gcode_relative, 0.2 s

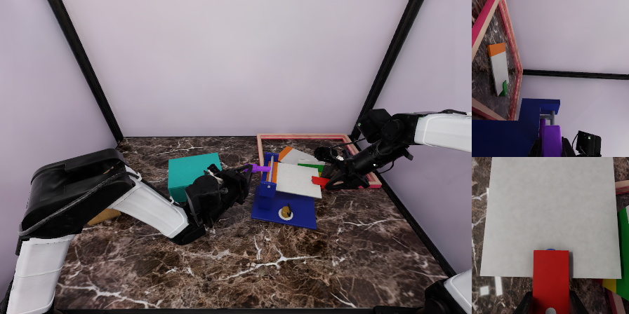R 310 -261 144, 11 57 -81, 98 -20 0, 28. L 348 -34 158, 80 -59 4, 2 10 99, 14. Camera -89 1 581, 76 1 -65, 0 -100 -1

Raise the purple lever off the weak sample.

T1 G91 G1 X0.0 Y0.0 Z0.0 A0.0 B0.0 C0.0 S0.0
T2 G91 G1 X0.0 Y0.0 Z0.0 A0.0 B0.0 C0.0 S5.2
